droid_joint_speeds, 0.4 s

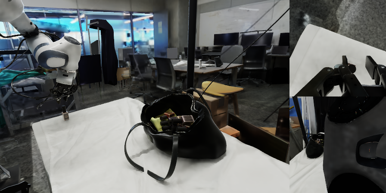R joints 29 22 14 -116 39 141 75, 410 486 111, -21 46 -86, 91 42 1, 36. Camera 317 -473 397, 51 80 -32, 83 -55 -4

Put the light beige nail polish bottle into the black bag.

[0.01, 0.00, -0.02, 0.00, 0.01, 0.00, 0.00, 0.58]
